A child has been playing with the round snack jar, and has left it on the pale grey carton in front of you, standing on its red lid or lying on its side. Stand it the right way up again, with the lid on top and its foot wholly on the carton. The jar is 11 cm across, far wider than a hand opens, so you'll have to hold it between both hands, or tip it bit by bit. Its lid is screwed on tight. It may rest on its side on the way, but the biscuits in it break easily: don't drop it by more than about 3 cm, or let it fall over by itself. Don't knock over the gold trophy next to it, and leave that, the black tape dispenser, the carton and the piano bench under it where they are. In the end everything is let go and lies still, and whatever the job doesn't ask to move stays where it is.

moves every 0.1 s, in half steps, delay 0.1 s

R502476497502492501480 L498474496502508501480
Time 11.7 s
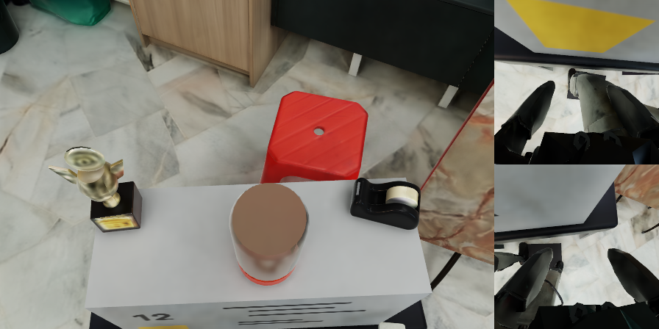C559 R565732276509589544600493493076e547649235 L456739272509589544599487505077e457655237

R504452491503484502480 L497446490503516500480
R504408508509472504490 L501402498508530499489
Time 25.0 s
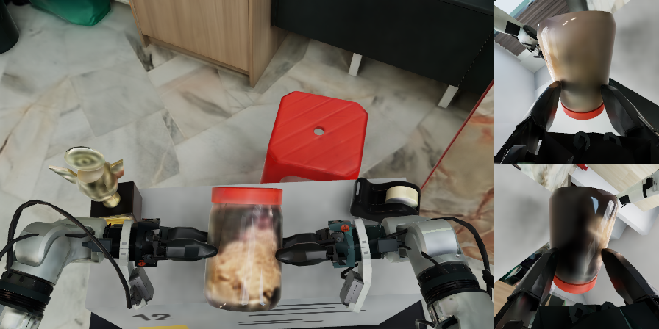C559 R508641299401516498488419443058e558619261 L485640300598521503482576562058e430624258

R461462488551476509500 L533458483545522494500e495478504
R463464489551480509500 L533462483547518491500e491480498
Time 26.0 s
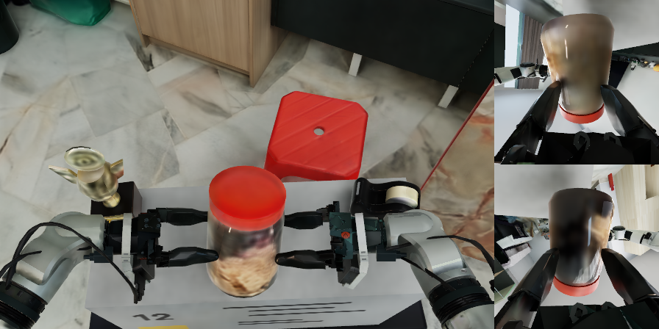C559 R508643303402518507488473404057e562619258 L485641303596523515481519596057e426622254

R458486486530482513500 L536486482530516487500
R456486485528482513500 L536486482527516488500
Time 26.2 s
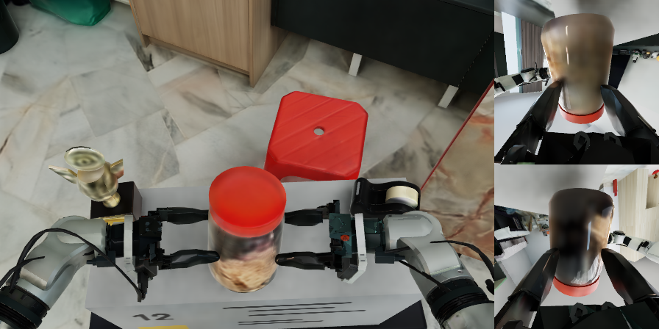C559 R508644303402518509488481403057e562620258 L485642303596522516481512597057e426622254

R458488486530482513500 L536488482527516488500
R456488485529482512500 L536490482526516489500
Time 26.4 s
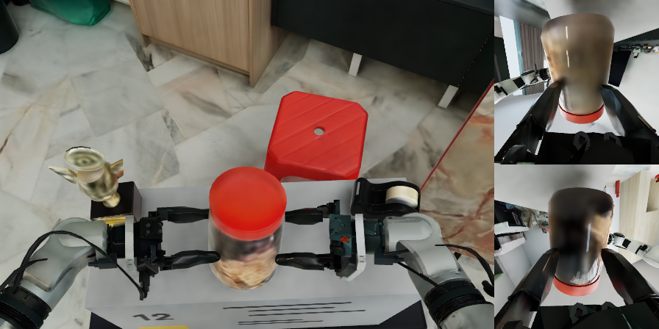C559 R508645303402516510488487402057e561621258 L485643304596521518481505598057e426622254

R456484485522480511500 L534486481518516489500
R458484483520480510500e477494520 L536484479517516488500
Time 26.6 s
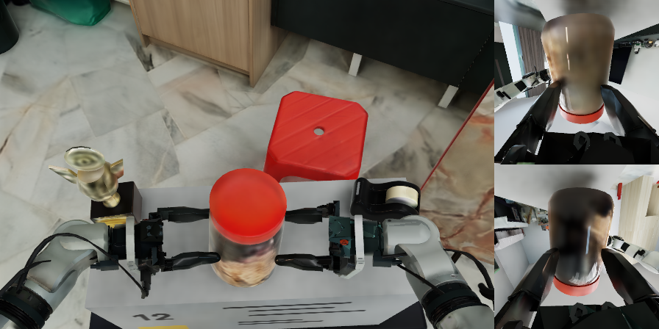C559 R508646304402515511488492401057e560621258 L485644304596520519481500598057e426622255

R458486483521482508500e477494520 L536486479518516489500
R458486483522482511500 L537486481520518490500
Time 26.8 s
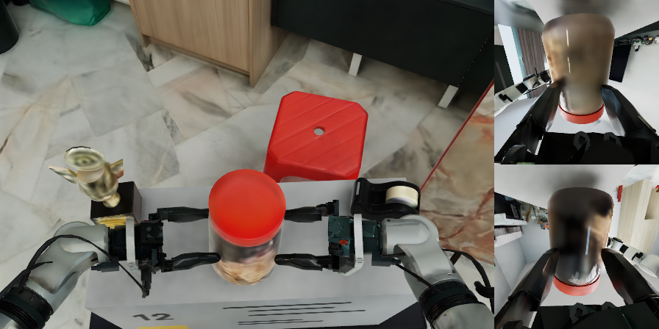C559 R508646304402516511488497401057e560621259 L485645304596519519481496598057e426622255

R456486482519482512500 L537484481516518489500
R456484482513482510500 L536484479510516487500
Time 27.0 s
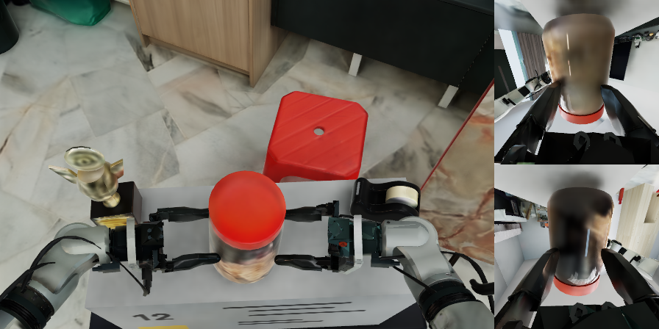C559 R508647305402515512488501401057e559621259 L485645305596519520481492598057e427622256

R458486479508482509500 L537486478507516488500
R457488477506482509500 L537488478504516488500e513494520
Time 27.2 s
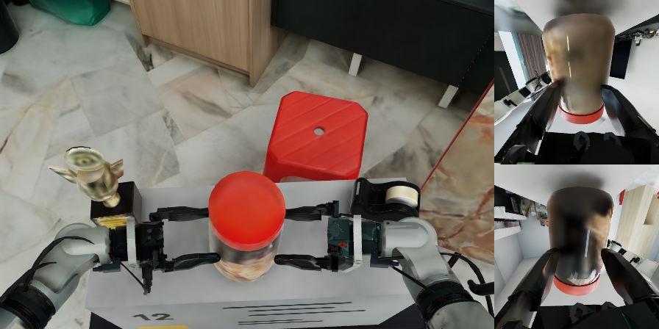C559 R508647305402514512488502401057e559622259 L485646305596518520481491598057e427622256

R456490479506482509500e477494517 L537490478503516490500e513490520
R456488479506480509500e476494519 L535488477501516488500
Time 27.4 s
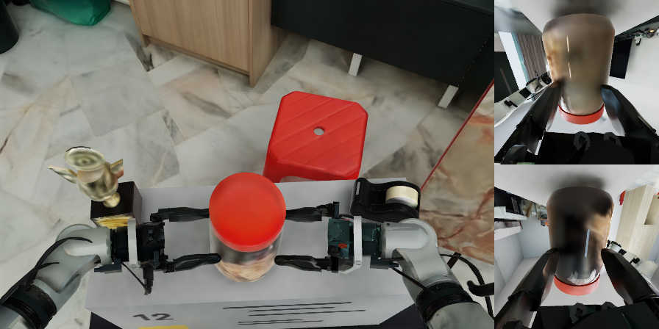C559 R508648305402514512488502401057e558622260 L485646305596519520482490598057e427621257

R457490477506480509500 L535490477501516488500
R457488477506482509500 L535488477501516488500
